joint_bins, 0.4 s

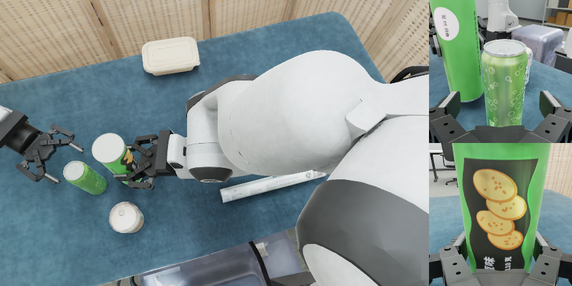R joints 20 25 12 -135 127 121 148, 432 187 121, 22 95 -23, 97 -22 1, 63. L joints 49 57 -30 -85 -11 71 101, 456 328 103, -60 -74 -29, -78 63 0, 85. Camera 165 -6 776, 39 -6 -92, -18 -98 -1

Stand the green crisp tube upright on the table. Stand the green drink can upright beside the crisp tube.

125 134 131 130 129 127 123 69 137 73 126 90 119 159 109 255
